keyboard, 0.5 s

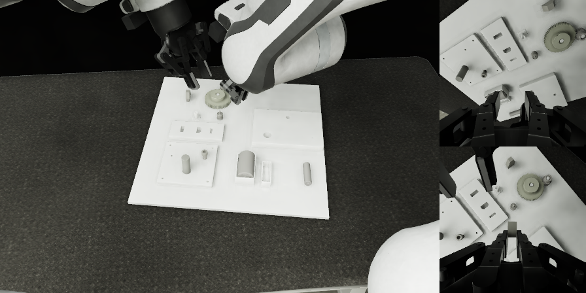R 33 585 677, -19 95 23, 72 -3 70, 11. L -50 549 693, 37 89 -25, 57 0 82, 33. Camera 706, -1 74 67, 100 1 0

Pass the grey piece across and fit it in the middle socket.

R> a20 s10 i1 q6 j1 x11 L> d1 f2
